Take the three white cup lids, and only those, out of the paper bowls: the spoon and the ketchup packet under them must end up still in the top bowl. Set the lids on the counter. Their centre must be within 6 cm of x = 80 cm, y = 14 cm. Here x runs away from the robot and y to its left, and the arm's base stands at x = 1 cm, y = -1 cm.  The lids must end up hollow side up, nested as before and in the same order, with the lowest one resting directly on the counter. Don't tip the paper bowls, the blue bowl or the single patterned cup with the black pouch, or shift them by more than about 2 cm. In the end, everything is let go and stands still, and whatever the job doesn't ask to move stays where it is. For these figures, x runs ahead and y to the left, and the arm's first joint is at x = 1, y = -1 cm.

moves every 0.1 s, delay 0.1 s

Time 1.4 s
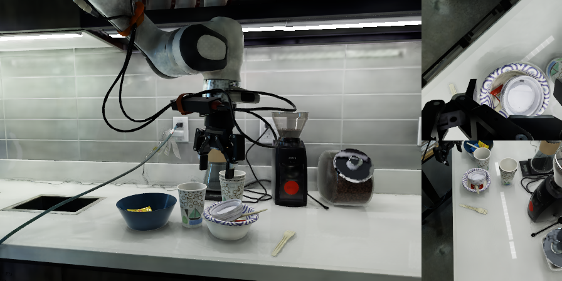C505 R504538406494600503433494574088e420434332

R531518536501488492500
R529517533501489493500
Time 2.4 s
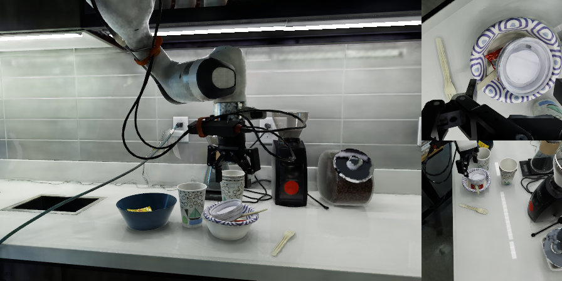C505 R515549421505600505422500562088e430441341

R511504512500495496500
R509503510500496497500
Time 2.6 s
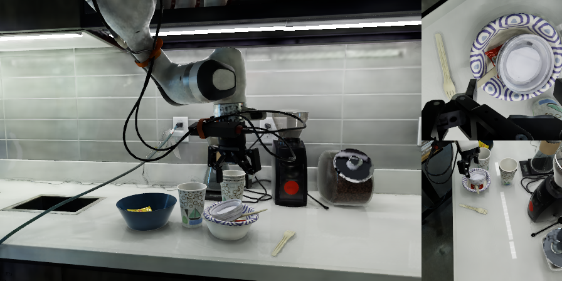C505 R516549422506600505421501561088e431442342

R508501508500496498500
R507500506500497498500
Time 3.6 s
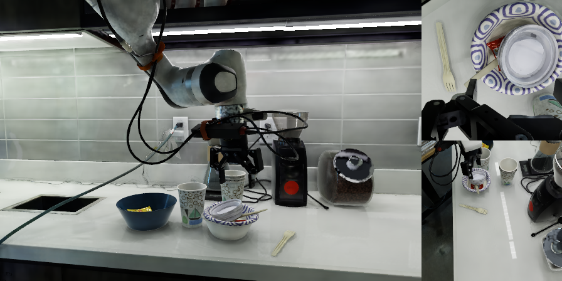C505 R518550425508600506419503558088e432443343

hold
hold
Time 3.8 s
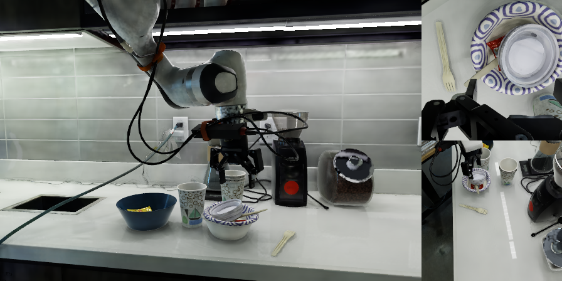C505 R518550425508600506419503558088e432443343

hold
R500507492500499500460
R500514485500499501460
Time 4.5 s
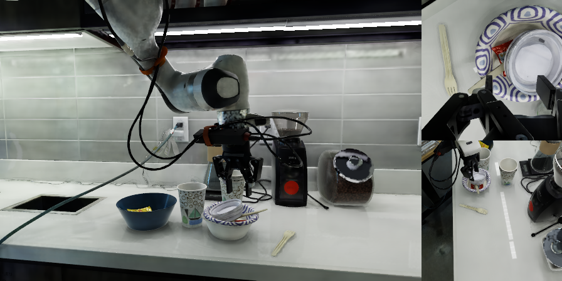C505 R519554423508600505418503557050e433443343

R497519492501500501488
R497513493
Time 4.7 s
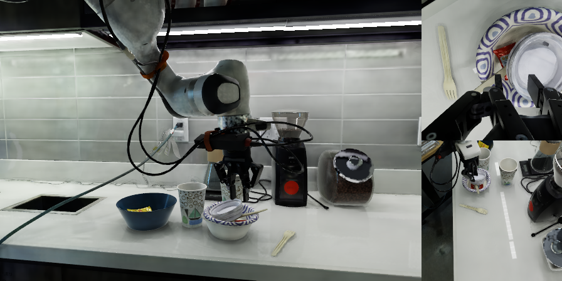C505 R519557422507600506417503556034e434444344

R497511494
R497509495
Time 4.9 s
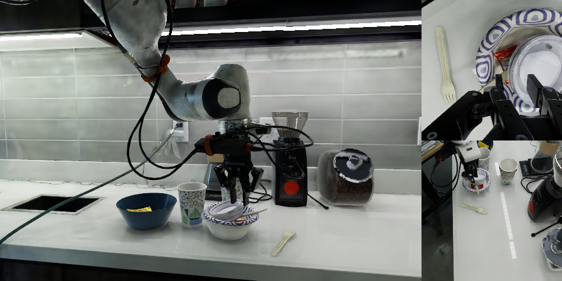C505 R520559422507600506417503556033e435445344

R497510495501500501500
R497511495
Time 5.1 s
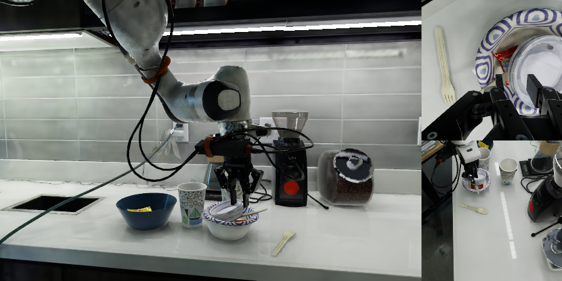C505 R520560422507600506417503556033e435445344

R497510495
R497510495
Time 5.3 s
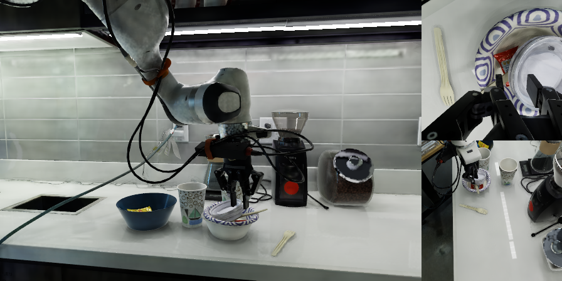C505 R520561422507600506417503556033e436445345

R497507495501500501467
R497504495501500501467
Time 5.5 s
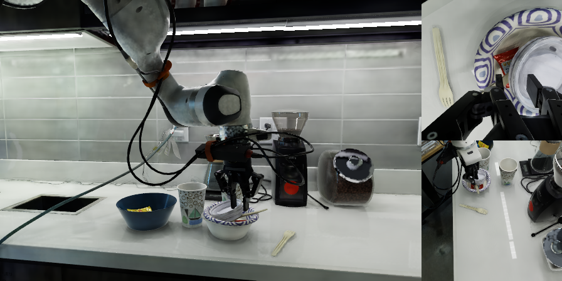C505 R520562422507600506417502556032e436446345

R497502494501500501470
R496501495501500501480
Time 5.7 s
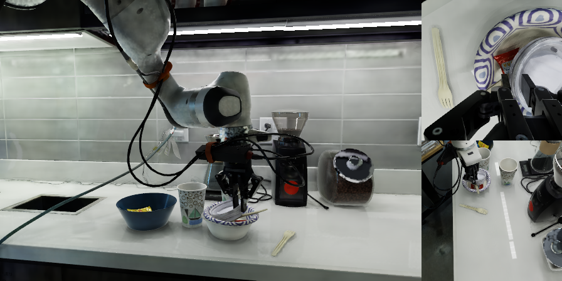C505 R520563422507600506417502555015e437446345

R496501495501501501489
R496501495501501501490
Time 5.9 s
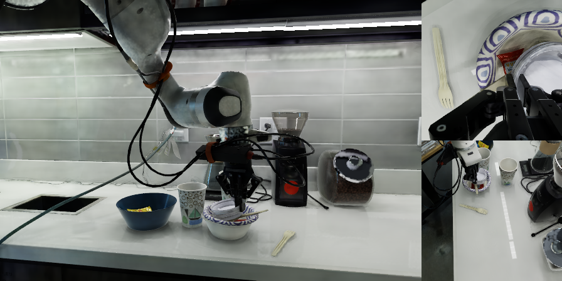C505 R520563422507600506417502555010e437446345

R496501495501501501490
R495500496
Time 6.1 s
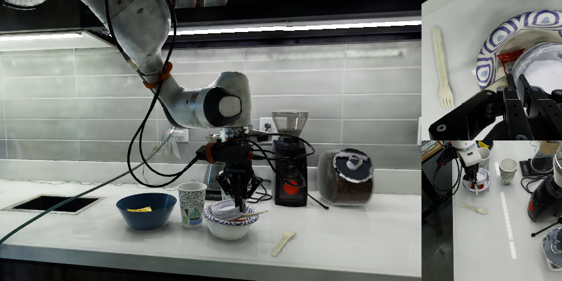C505 R520563422507600506417502555010e437446345

R495500496
R495500497
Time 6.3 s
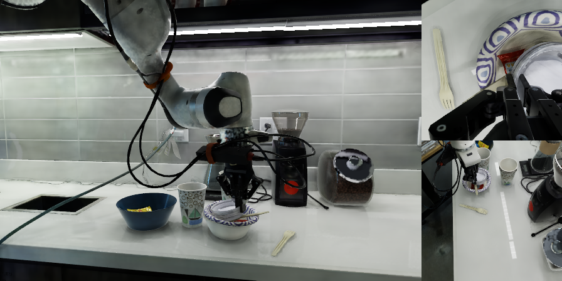C505 R520563421507600506417502556010e437446345

R496500498
R497499499
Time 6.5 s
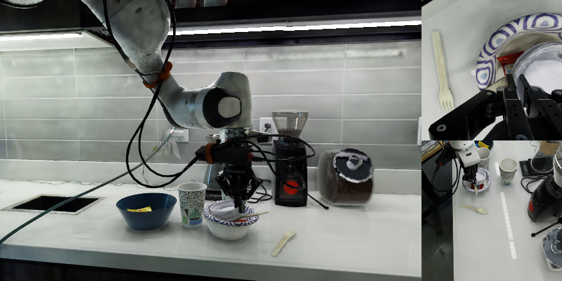C505 R519563421506600506417501556010e436446344

hold
hold
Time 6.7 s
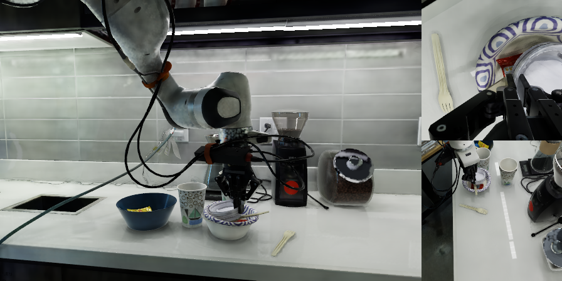C505 R519564420506600506417501556010e436445344

R501498502
R501498502
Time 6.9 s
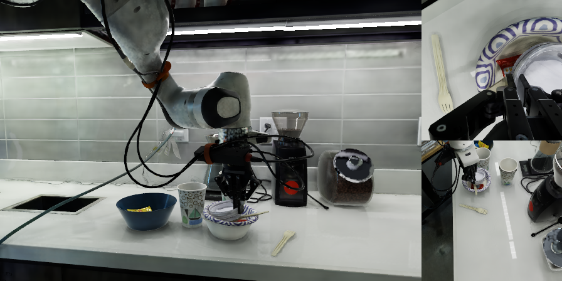C505 R519563420506600506417501556010e436445344

R501498502
R501498502
R501499502
R501499501
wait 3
R501490501
R502480501
R504465503
R506453504
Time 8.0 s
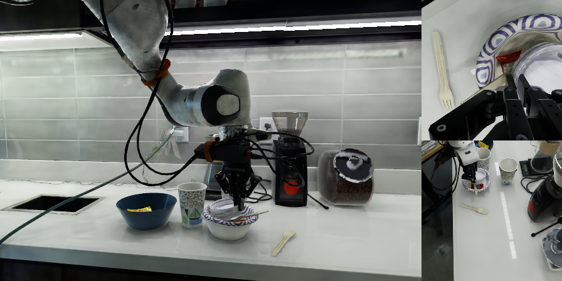C505 R519561421507600507417501556010e435444343

R504462503
R502476501
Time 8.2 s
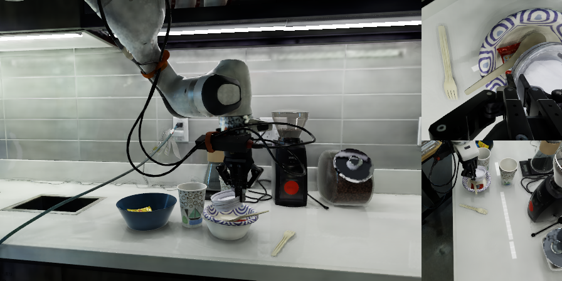C505 R520554422507599508417502556010e434443342

R500492500
R500502499
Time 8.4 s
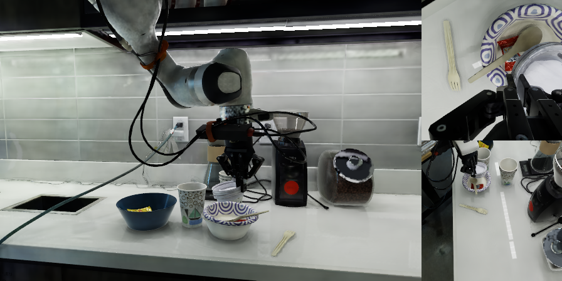C505 R521549422508599508417502556010e432442342

R500504499
R500504499
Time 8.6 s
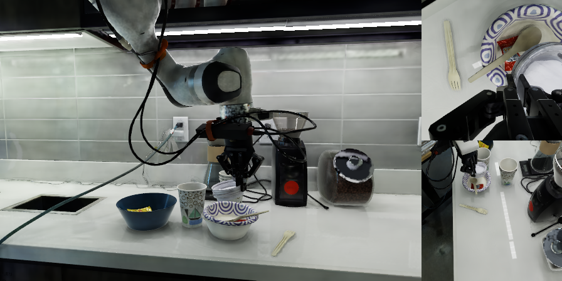C505 R520549422507599508417502556010e432442341

R501503500
R502503502
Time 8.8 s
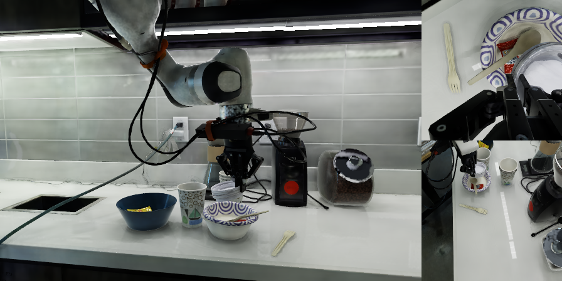C505 R520550421507600507417501556010e432442341

R503502502
R503501502
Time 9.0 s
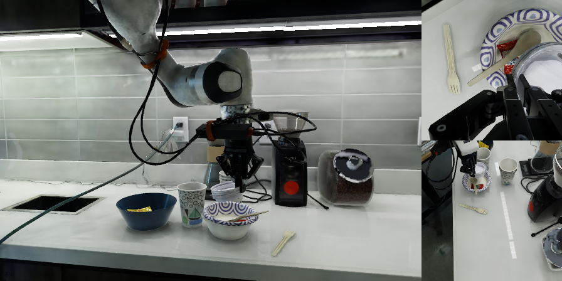C505 R520550421506600507417501556010e433442342

R502501501
hold
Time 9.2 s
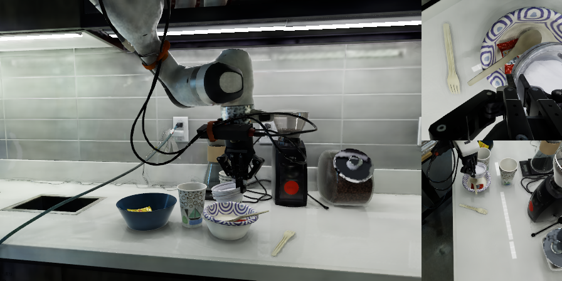C505 R520550422506600507417501556010e433443342

hold
hold
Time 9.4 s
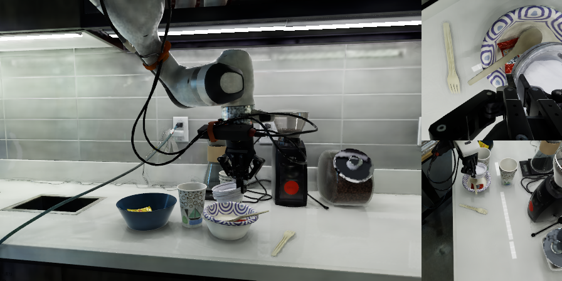C505 R521550422506600507417501556010e434443342

hold
R509498506502504501490
R518497512503508503490
R530497520505512505490
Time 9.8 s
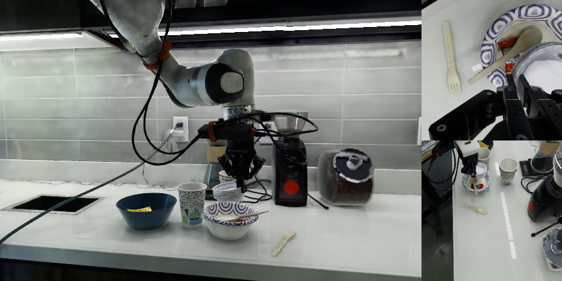C505 R521550422505600507418500557010e434444343

R539500526506515507490
R539503527505515506490
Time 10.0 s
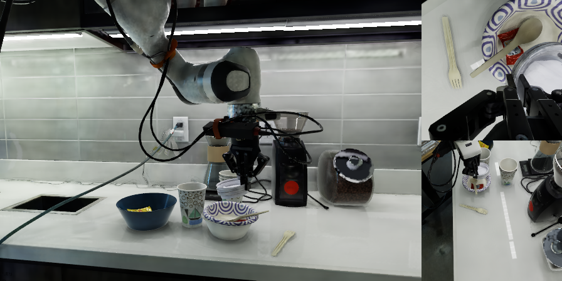C505 R525549425503599510420497560010e437445344

R541508529505515506490
R542511531505516507490
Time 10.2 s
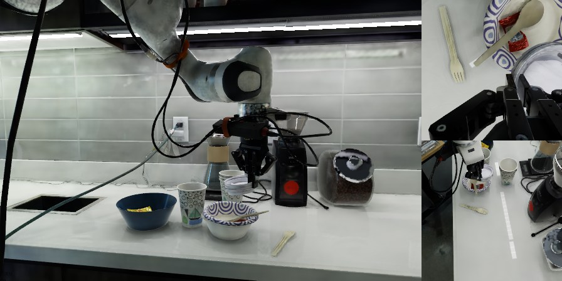C505 R530548428501599513424492565010e441449346

R538511529505515506490
R538518529505516506490
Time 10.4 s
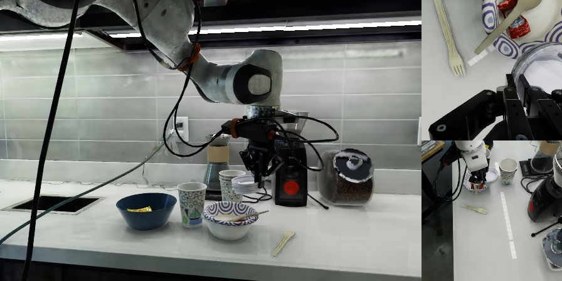C505 R535550431498599515429488569010e446454348

R537525528505516506490
R533526525505515506490
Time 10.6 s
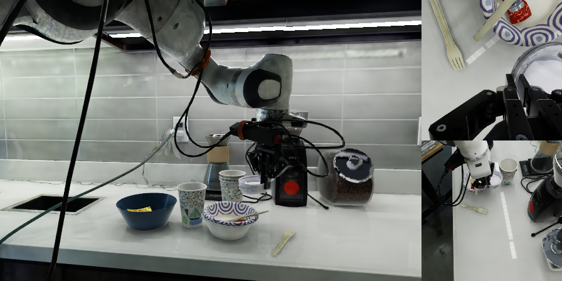C505 R540552435496598518434484573010e450460351

R528534521505515506490
R523538518505516506490
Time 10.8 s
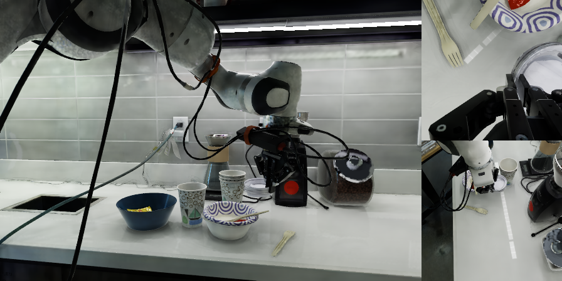C505 R544556438494598521439480577010e454466353

R518538515505515506490
R514535512504514505490
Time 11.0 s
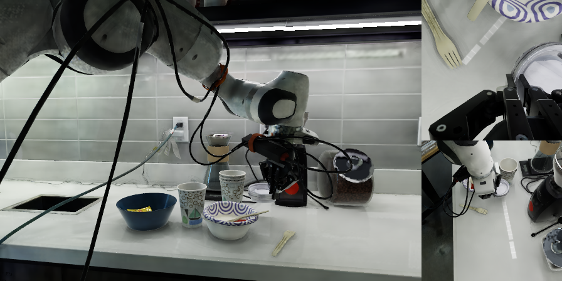C505 R547563440491597524446475580010e458472354

R511529511504513504490
R509523510504512503490
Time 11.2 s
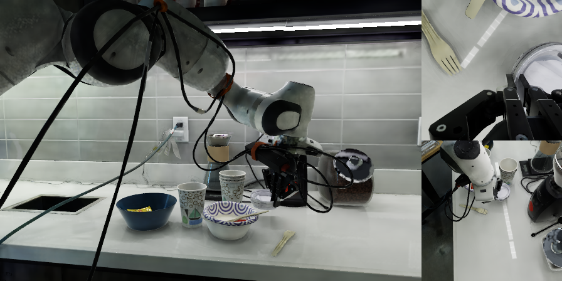C505 R548568440489596526451472582010e460476355

R507518509503510502490
R506512507502508501490
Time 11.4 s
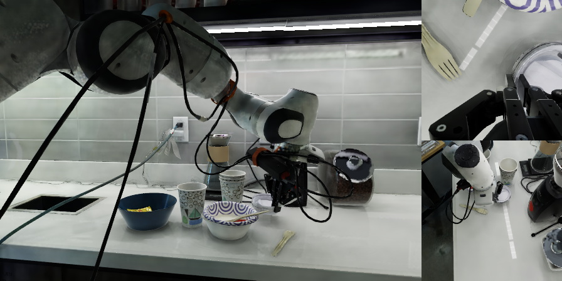C505 R548571441489595528453470583010e461478355

R505510506501507500490
R504509506501506499490
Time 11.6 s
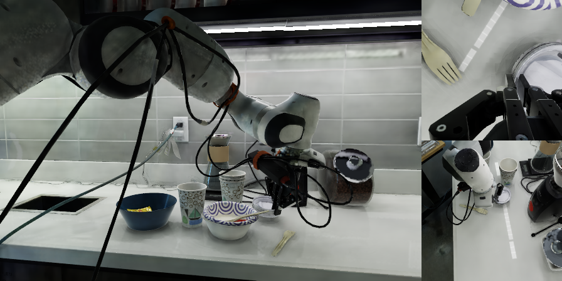C505 R549573441488595529455469584010e461479355

R504510506501505499490
R503511505501504499490
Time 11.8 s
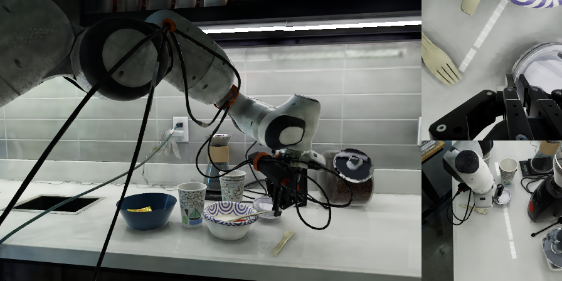C505 R549574441488595529456469584010e462480355

R503511505500504499490
R503510504500504499490
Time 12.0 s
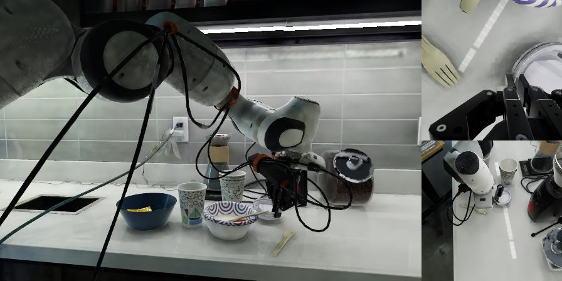C505 R549575441488595529456468584010e462480355

R504507504500504498490
R504504504500504498490
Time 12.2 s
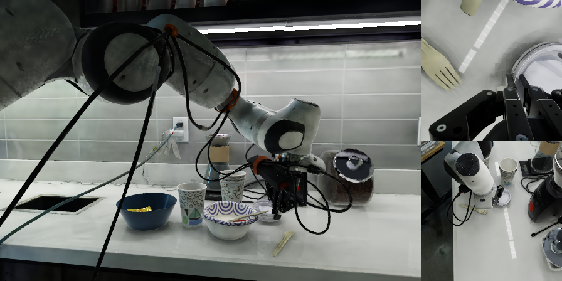C505 R549576441488595529457468584010e462481355

R504503504500504498490
R503502504500504499490
